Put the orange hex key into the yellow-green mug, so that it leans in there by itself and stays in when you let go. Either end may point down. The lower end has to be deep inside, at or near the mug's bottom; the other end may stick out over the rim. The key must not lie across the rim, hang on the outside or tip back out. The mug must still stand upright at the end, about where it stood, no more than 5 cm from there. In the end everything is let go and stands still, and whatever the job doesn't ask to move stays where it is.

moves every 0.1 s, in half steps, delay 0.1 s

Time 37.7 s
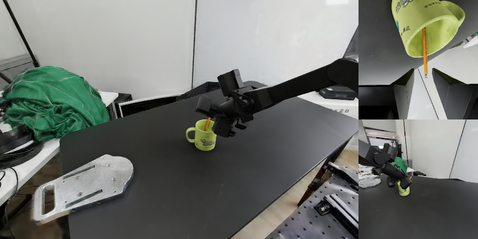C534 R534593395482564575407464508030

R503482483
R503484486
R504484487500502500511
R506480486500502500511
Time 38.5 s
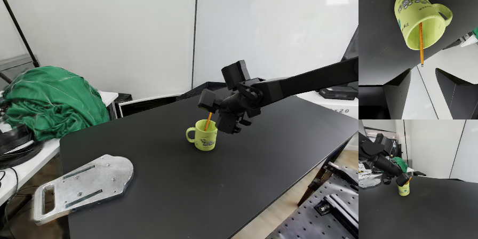C534 R535585390482563575407464508042

R504484490500500500524
R504478487500500500524
R503472486500500500512
R503472486
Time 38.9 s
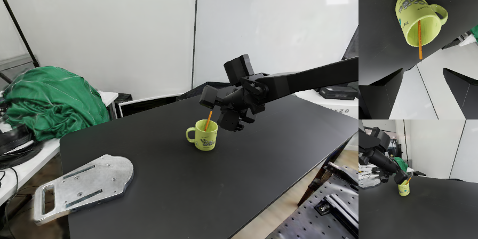C534 R536581387482563575407464508068

R503474486
R504474487
R503480492
R503480492500500500519
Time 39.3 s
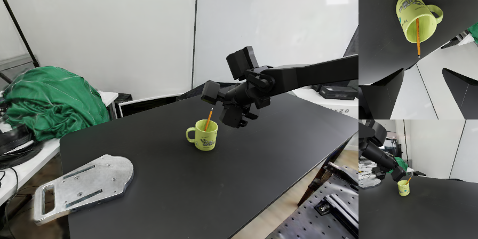C534 R536576385482563575407465507066

R503476492500500500519
R503472489500502500509
R502476490
R501488496
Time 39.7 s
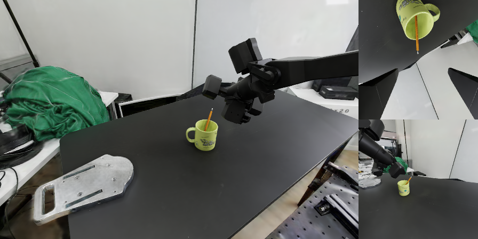C534 R536571383482563575407465508086

R501496499
hold
hold
hold
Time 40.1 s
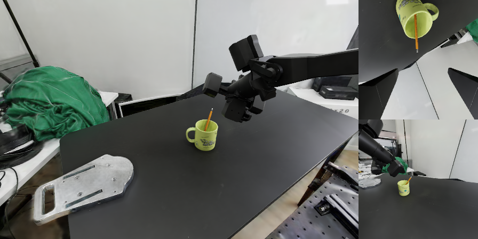C534 R537570383482563575407465508086

hold
hold
hold
hold
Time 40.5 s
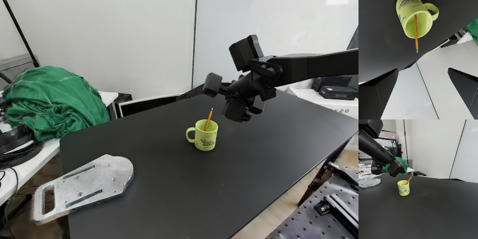C534 R537570383483563575407465508086

hold
hold
hold
hold
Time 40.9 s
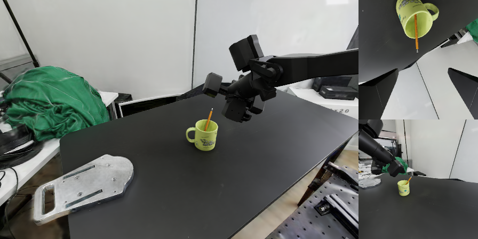C534 R537570383483563575407465508086

hold
hold
hold
hold
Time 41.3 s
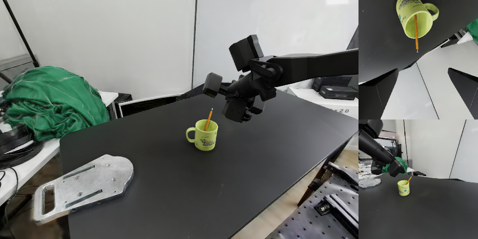C534 R537570383483563575407465508086

done
